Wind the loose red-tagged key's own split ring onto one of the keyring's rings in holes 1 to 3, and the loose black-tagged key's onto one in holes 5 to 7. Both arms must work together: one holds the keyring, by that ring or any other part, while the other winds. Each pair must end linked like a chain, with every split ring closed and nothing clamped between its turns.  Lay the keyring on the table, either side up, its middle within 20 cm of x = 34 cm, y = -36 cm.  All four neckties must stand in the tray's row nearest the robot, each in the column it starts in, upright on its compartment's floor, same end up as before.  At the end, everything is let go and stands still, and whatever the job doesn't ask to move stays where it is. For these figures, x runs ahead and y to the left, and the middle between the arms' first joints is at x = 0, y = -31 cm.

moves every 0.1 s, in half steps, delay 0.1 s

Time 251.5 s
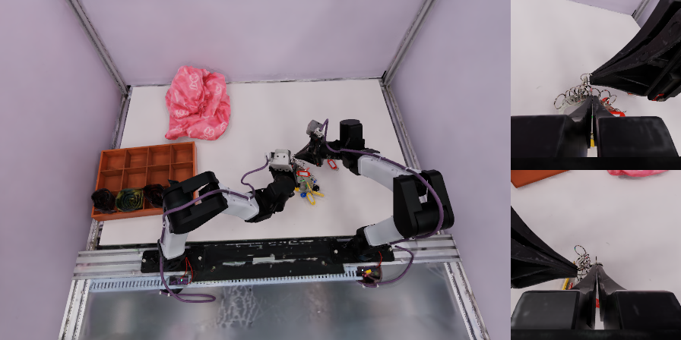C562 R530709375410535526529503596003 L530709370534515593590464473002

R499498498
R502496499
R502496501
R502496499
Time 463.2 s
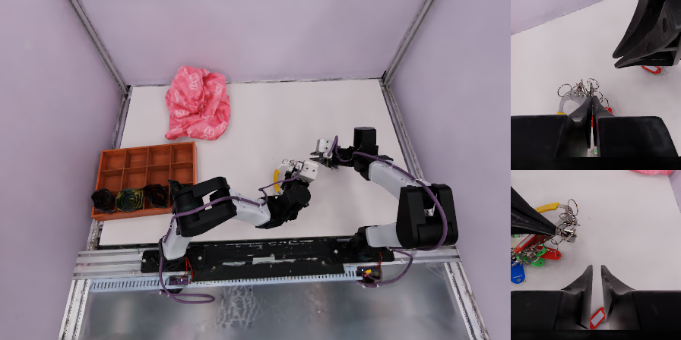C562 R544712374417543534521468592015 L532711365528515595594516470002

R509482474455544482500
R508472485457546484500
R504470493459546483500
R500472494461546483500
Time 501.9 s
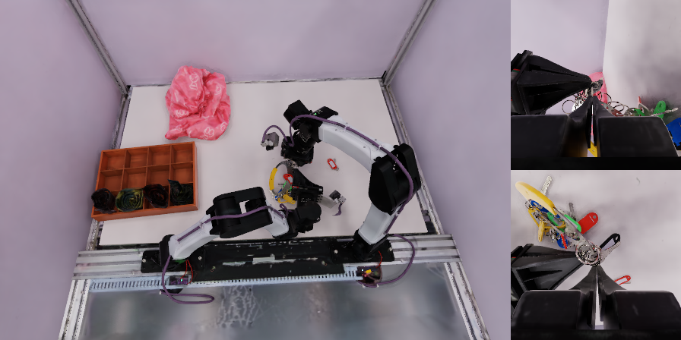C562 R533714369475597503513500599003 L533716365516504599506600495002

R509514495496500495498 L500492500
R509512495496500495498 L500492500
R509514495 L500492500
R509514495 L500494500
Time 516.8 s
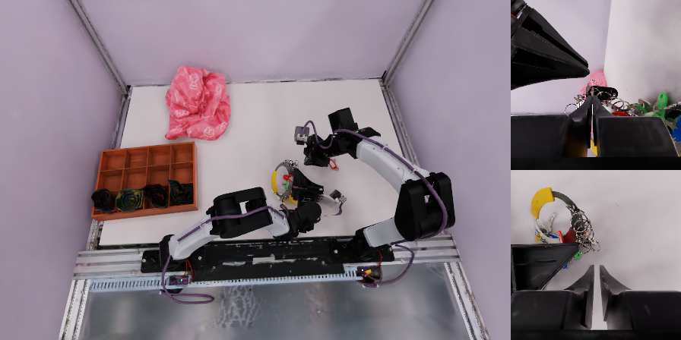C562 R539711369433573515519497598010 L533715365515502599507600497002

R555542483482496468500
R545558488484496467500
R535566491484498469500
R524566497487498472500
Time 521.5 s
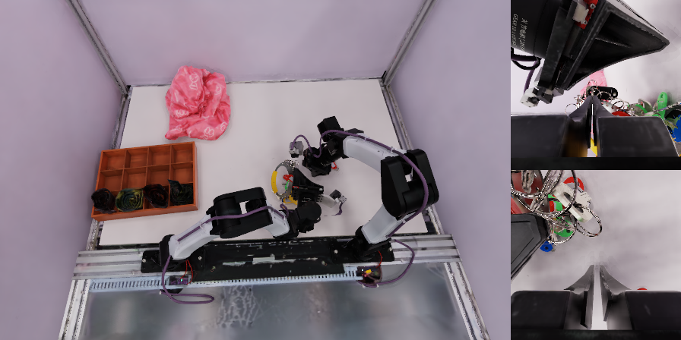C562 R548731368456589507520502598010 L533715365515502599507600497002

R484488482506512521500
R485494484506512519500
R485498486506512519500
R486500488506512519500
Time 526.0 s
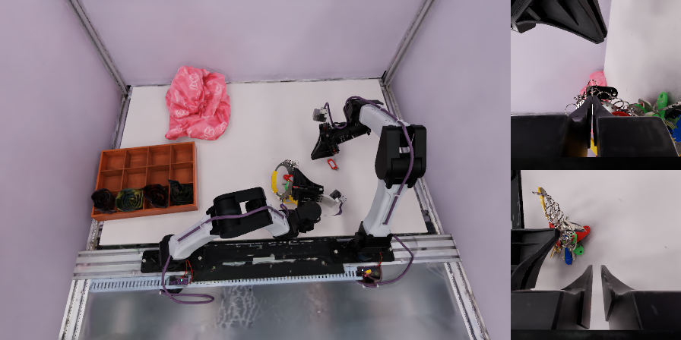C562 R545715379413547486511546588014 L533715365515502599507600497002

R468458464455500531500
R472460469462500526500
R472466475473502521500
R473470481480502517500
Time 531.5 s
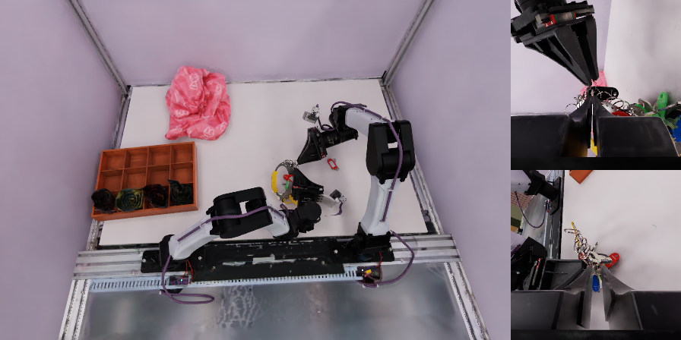C562 R532712372407529478502565576014 L533715365515502599507600497002

R497500497
hold
R499504498
R499502498
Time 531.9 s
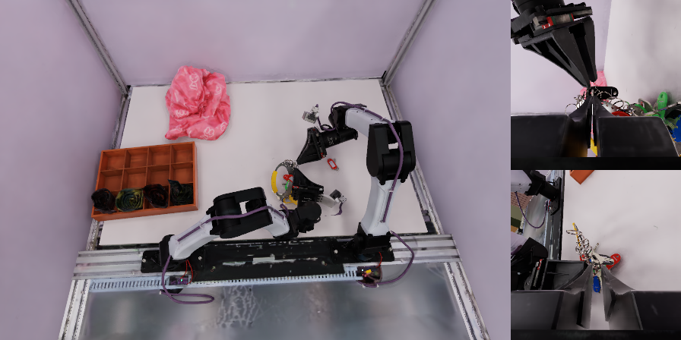C562 R532712372407529478502565576014 L533715365515502599507600497002

hold
R499502498498500499486
R499502498498500499486
R501500496498500499491
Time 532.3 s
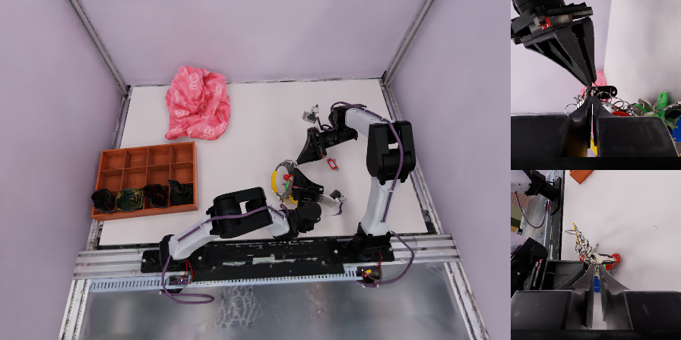C562 R532712372407529478502564576003 L533714365515502599507600497002

R500500494
R500498494
R500498494
R500498494
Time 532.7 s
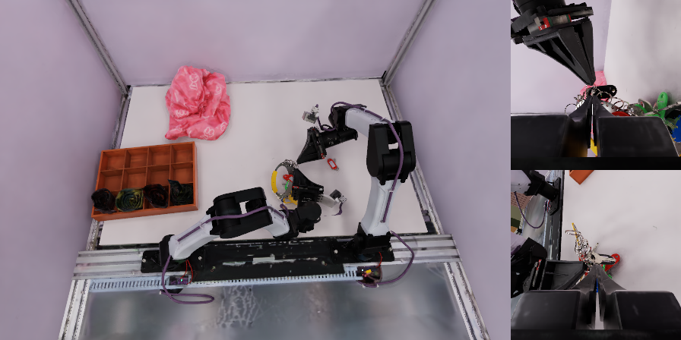C562 R532712372407529479502564577003 L533714365515502599507600497002

R500498494
R500498494
R500498494
R500498494
R500498494
R500498494
R500498494
R500498494
R501500496
R501500496
R501500496
R501500496
R503498495504504501498
R505498494513508500498
R506498494521510500498
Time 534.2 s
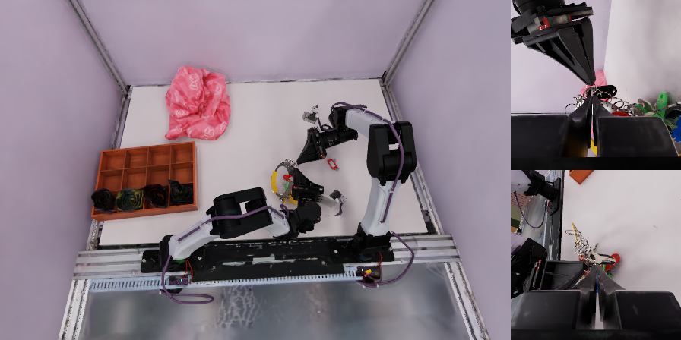C562 R532712371407529480503563578003 L534714364515502599507600497002

R506498500525512501498 L501500504
R506500505523514501498 L500502508
R506502506521514502498 L499504511
R508502506520516502498 L500504508
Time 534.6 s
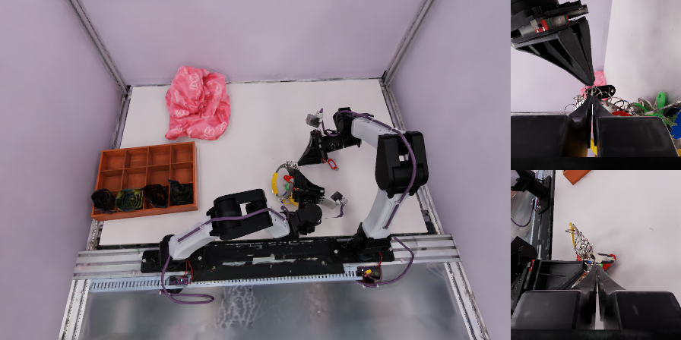C562 R533711370406532489507550586003 L534714363515502599508600497002

R508502506519516500498 L499504509
R508502506519516500498 L497504509
R506502505519516500498 L496504507
R506502505520514502498 L494504508
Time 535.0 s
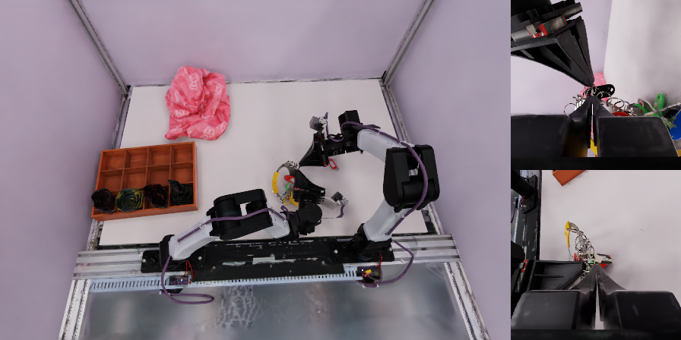C562 R534711369406534500513538592003 L535714363517502599508600497002

R506502505520514502498 L492504509
R505502503518514503498 L492504509
R505502503520514502498 L490504507
R504502501520512504498 L488504508
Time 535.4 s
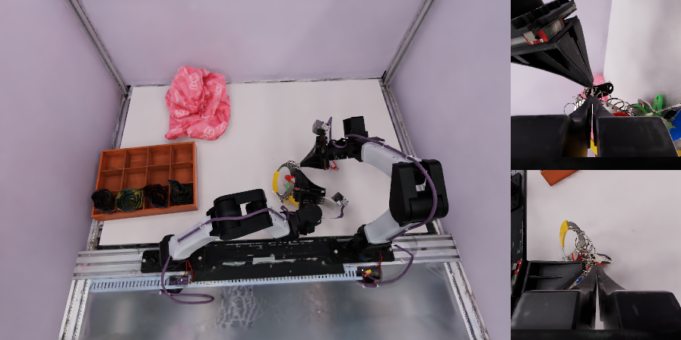C562 R535711369407534510520526594003 L536714363519502598508600497002

R504502499522512504498 L488504508499494502499
R502502499522510504498 L488504508499494502499
R501502498521508502498 L486504509499492502499
R498502499513504502498 L483502507498492501499
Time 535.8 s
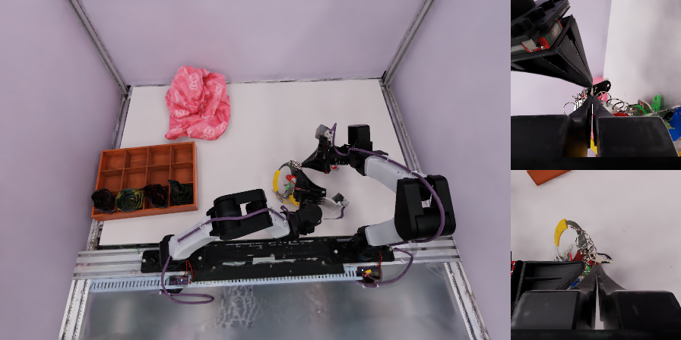C562 R536711368408533521527514595003 L537714363521502598507600496002

R496502499507500504498 L481502508498490501499
R494502500502498506498 L480502508498490501499
R494504500502496506498 L480504508500490500499
R493504498499496504498 L480502508500490500499
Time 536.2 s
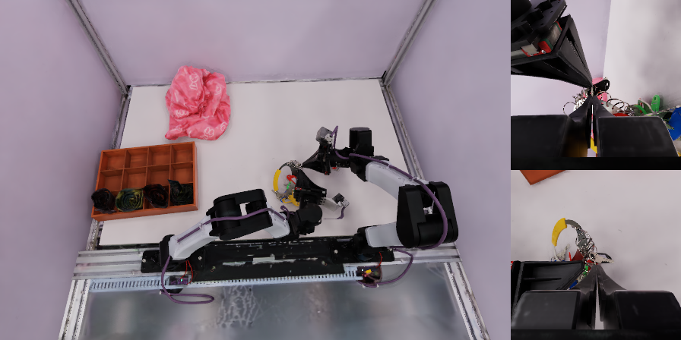C562 R536711368409533524529511595003 L537714363521503598507600496002

R493504498499496504498 L481502508500490500499
R493504498 L481502508500490500499
R496504499 L483502507500492500499
R498502499 L485502507500492500499
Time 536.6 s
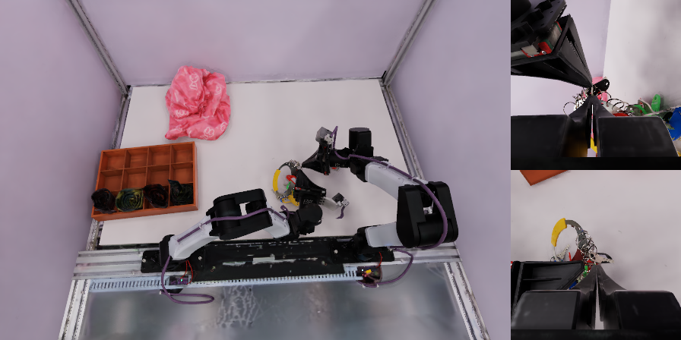C562 R536711368409533524529510595003 L536714364520503598507600496002

R499502496 L487502504500494500499
R501502496 L489500504
L490500501
L490500503
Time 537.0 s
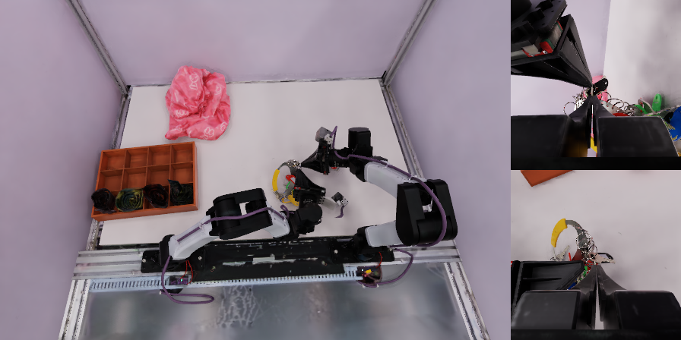C562 R535711369408532523528510596003 L536714364519503598507600496002

L492500502
L492500502
R501500496 L492500502
L492500502
L492500502
L492500502
L492500502
L492500502
R503500497 L492500502
R504502501 L492500502
R505502503 L492500502
R507502502 L492500502
R509502503 L492500502
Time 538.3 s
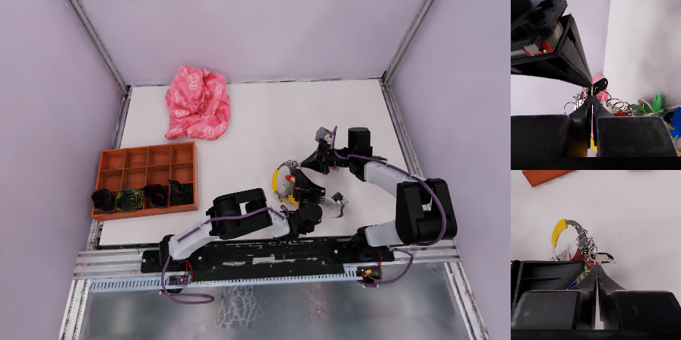C562 R535711369408531523527511596003 L535714364518503598507600496002

R510502505 L494500502
R510502505 L494500502
R512502505 L494500502
R513502502 L494500502
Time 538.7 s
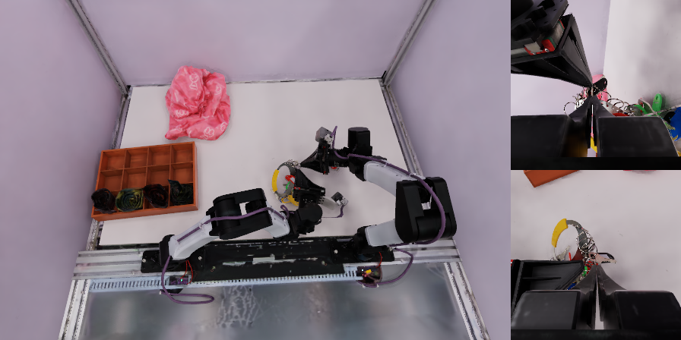C562 R535711369407530521526511596003 L535714364518503598507600496002

R515502502 L494500502
R516502499 L494500502
R518502499 L494500502
R516502499 L494500502
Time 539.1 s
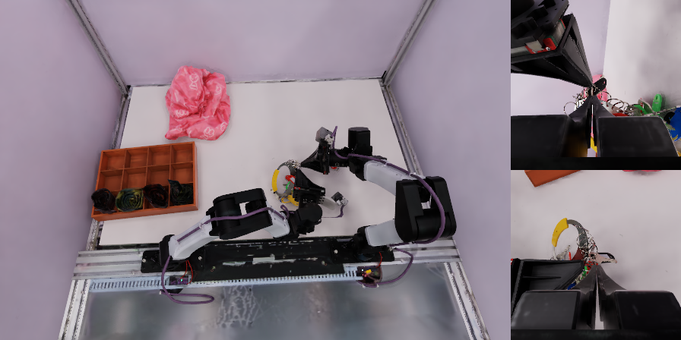C562 R535711369407530521525510596003 L536715364519503598507600496002

R516502499 L492500502
R514502498 L492500502
R515502500497504497498 L492500502
R515502500495504497498 L492500500
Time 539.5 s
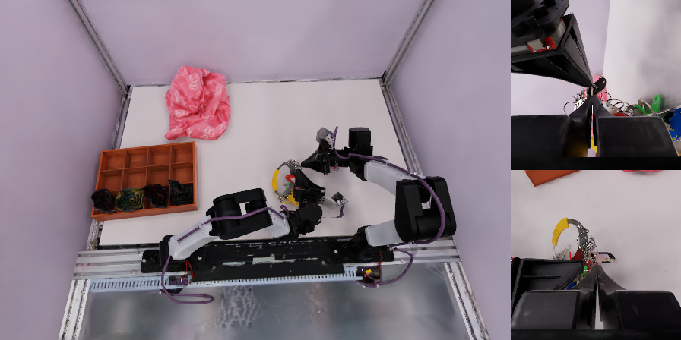C562 R535711369407530521525509596003 L536715364519503598507600496002

R514502498495504497498 L492500500
R514502498495504497498 L492500502
R515502500495504497498 L492500500
R515502500495504497498 L492500500
R515502500495504497498 L492500502
R514502498495504497498 L492500502
R515502500495504497498 L492500500
R515502500495504497498 L492500500
R515502502495496497498 L492500502
R516502504495488497498 L492500502
R514502504495482497498 L492500500
R514502506497478497498 L492500500
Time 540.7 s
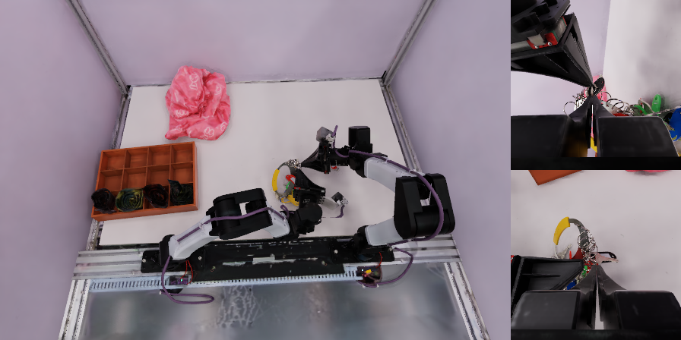C562 R536711369406529515519512597003 L536714364519503598507600496002

R514502506501478496498 L492500500
R514502506503476495498 L492500500
R516502505505476494498 L493500498
R518502505504476493498 L495500497
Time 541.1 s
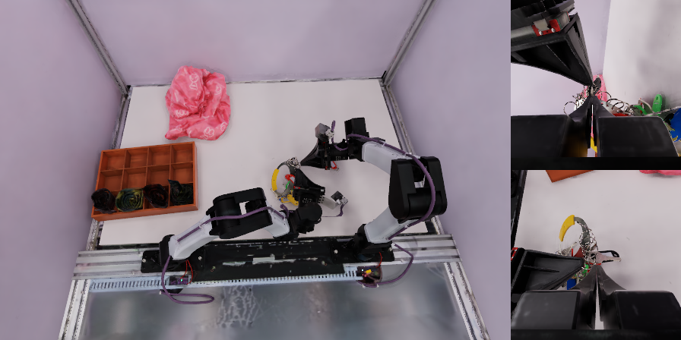C562 R535711370404528501506514599003 L535714365518503598508600496002

R518502505506476492498 L497500497
R521502506506476492498 L499500496
R523502506507474489498 L500500494
R523502506509474489498 L502500493
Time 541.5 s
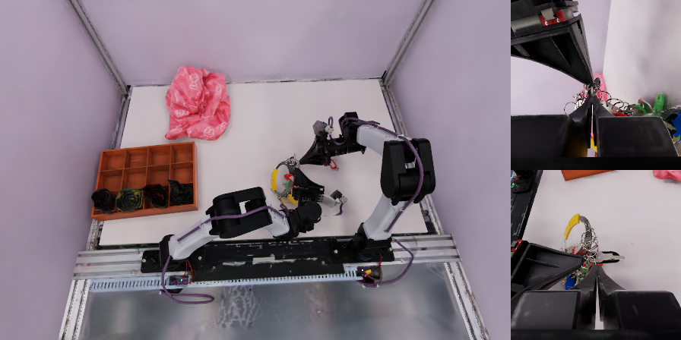C562 R534711371404525489493516598003 L534714365517503599508600496002

R523502506513472488498 L502500493
R523502506515470487498 L502500493
R524502503517476487498 L504500493
R526504503519482486498 L506502492
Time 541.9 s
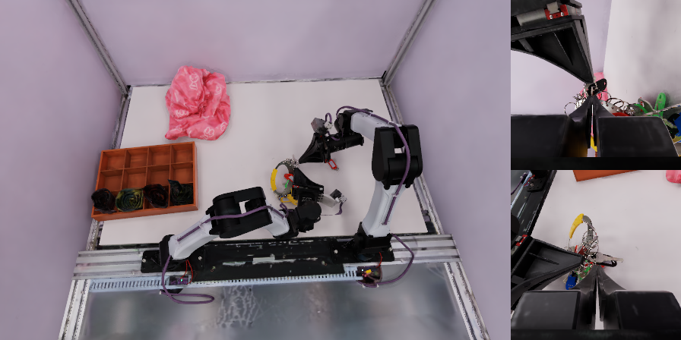C562 R533711372405523479483519597003 L534714365516502599507600496002

R528504502521486485498 L506502492
R528504504518488484498 L506502494
R528504504514490483498 L506502494
R528506504513492481498 L506504494
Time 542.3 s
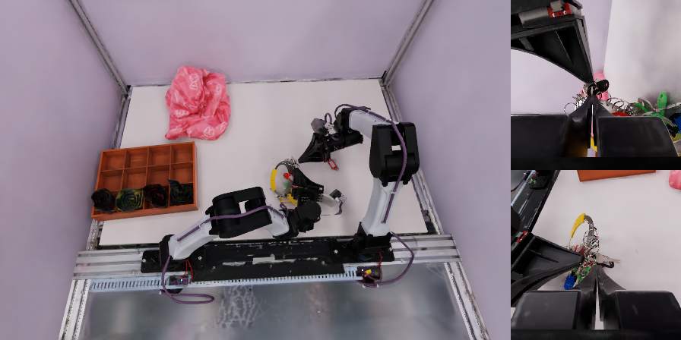C562 R533710371405523477480515597003 L534714365516502599508600497002

R526508504511492482498 L507506496
R525512507512494484498 L503508497
R523512508510494486498 L501508498
R519512507509496489498 L499508498
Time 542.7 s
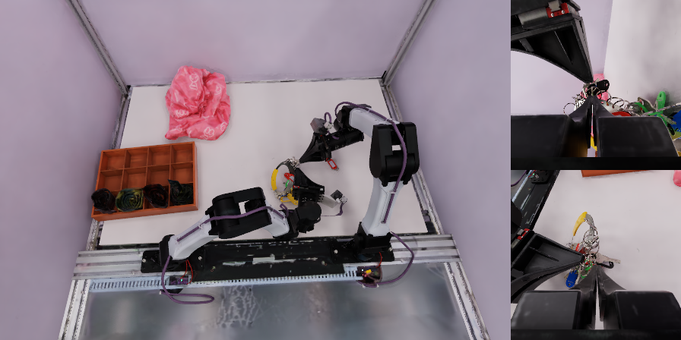C562 R534710371407526475478514597003 L535713365518502598508600497002

R519512507508498491498 L498508499
R517512507508500491498 L498508499
R517512507508500491498 L498508499
R515512508506500492498 L496508499
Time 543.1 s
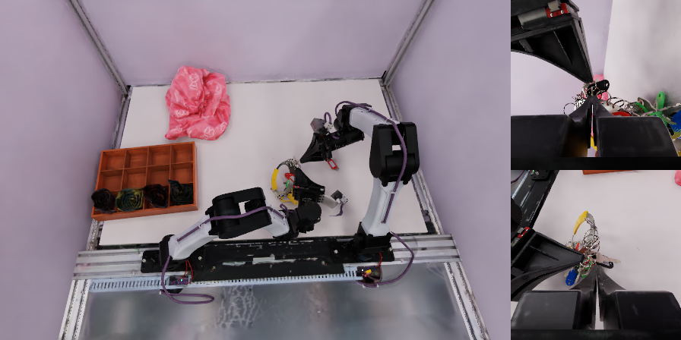C562 R535710371407527475478514596003 L535713365518502598508600496002

R515512508508500493498 L496508499
R515510508508500493498 L496508499
R515510508508500493498 L496508499
R515512508506500492498 L496508499
R515512508506500492498 L496508499
R515512508508500491498 L496508499
R515512508508500493498 L496508499
R515508508508500493498 L496508499
R515506508508500493498 L496508499
R515504508508500493498 L496508499
R516502510508500493498 L496508499
R516498510508500493498 L496508499
R516496510508500493498 L496508499
R516496510506500494498 L494508500
R516496512506500494498 L494508500
R516496512507500496498 L492508500499494502499
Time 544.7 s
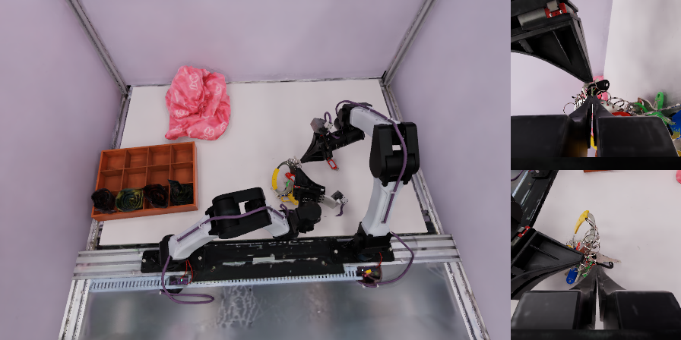C562 R535710371408529474477514596003 L535713365519502598509600496002

R516496512507502496498 L491508499499494502499
R517498514506502498498 L491510499499494504499
R517498514506502498498 L489512499499494504499
R517498514506502498498 L489512499499494504499
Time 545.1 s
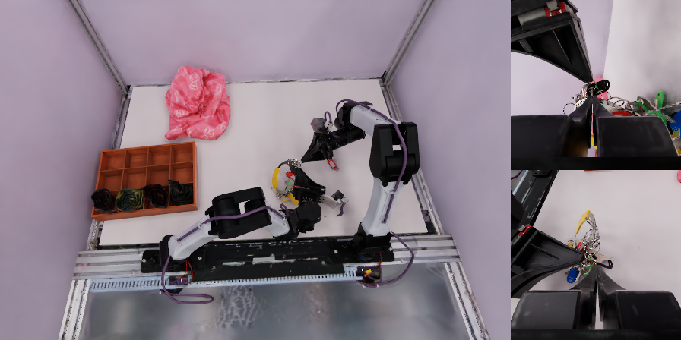C562 R536709371408529473476514596003 L536713365520501598509600497002

R515500514506504498498 L487512500497492505499
R515502514506504498498 L487514500497492505499
R513502515506504498498 L487514500497492505499
R513502515506504498498 L487514500497492505499
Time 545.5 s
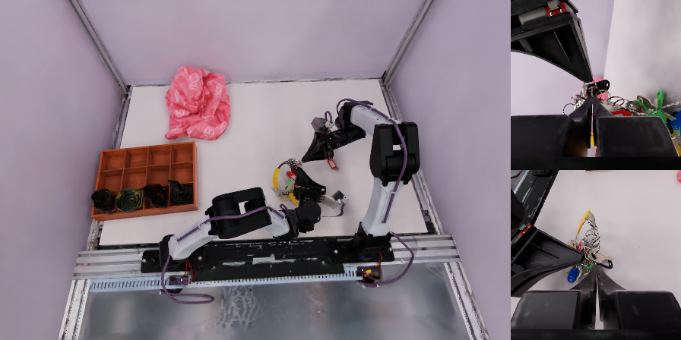C562 R536709371408529473476514596003 L536712365521501598509600497002

R513502515506504498498 L487514500497492505499
R513502515506504498498 L487516500497492505499
R513502515506504498498 L487514500497492505499
R513502515506504498498 L487514500497492505499
R513502515506504498498 L487514500497492505499
R513502515506504498498 L487514500497492505499
R513502515506504498498 L487514500497492505499
R513502515506504498498 L487514500497492505499
R512502513509506495498 L487514500495492497499
R514500512510508493498 L487514500493492490499
R512500513509510489498 L487512500490492482499
R512500513509512487498 L485512500489492478499
R512498513505512484498 L485512500489492476499
R510500514503512482498 L485514500488492474499
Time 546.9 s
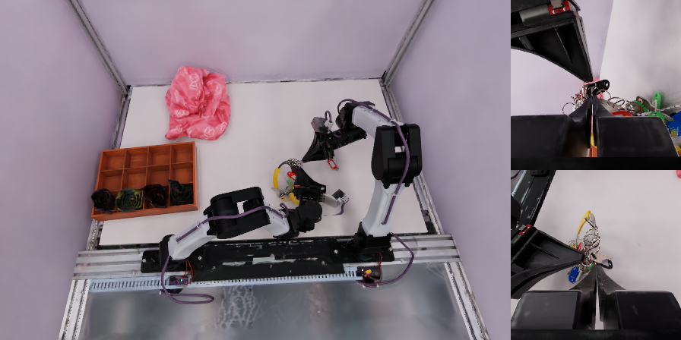C562 R537708371408532476480516597003 L537712364521502598519598494002

R510500514503512482498 L484516501488492474499
R508502512505510482498 L482518501487490477499
R506502513505510484498 L481520500487492477499
R506502513505510484498 L479520500487492477499
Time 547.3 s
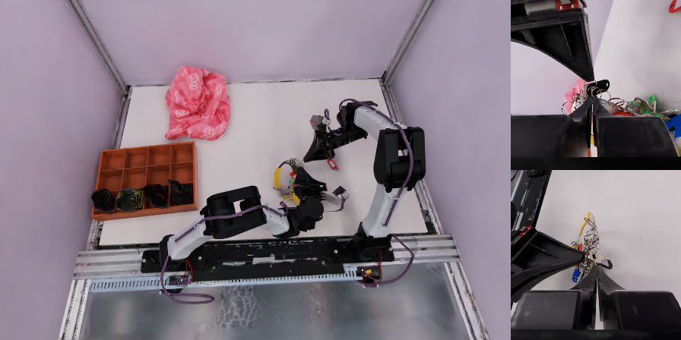C562 R537708371410537478486522596003 L537711364521504598532594489002

R504502513505512484498 L480522502487492479499
R504502513507512483498 L480522502487492479499
R504502513509512483498 L480522504486492481499
R502502514509510483498 L480522504486494481499
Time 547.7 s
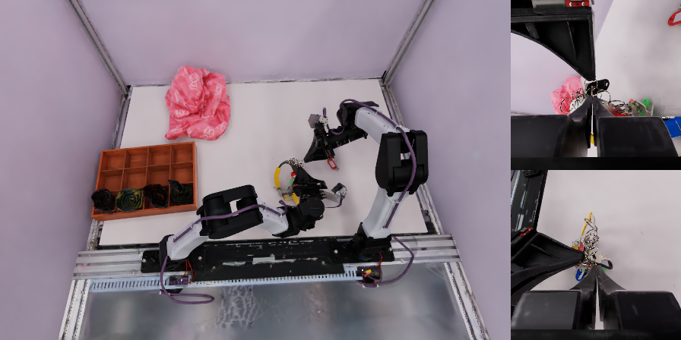C562 R537707370411542481491526596003 L537710364522505598546588486002

R503502516507510483498 L480524504486494481499
R503502516507512483498 L481526506486494481499
R503502518509512483498 L481526508487494483499
R503500516512512484498 L481526508487496483499
